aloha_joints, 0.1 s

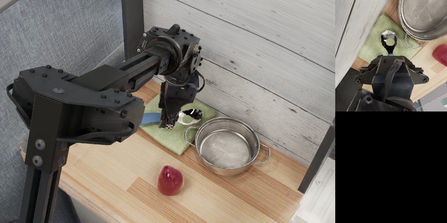R joints 13 36 -7 10 64 60, 381 102 30, -10 13 -99, -81 -59 1, 33. Camera 35 -158 612, 48 36 -80, 59 -80 0
[0.222, 0.632, -0.128, 0.173, 1.118, 1.046, 0.66]

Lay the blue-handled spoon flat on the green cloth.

[0.222, 0.589, -0.149, 0.163, 1.180, 1.055, 0.99]
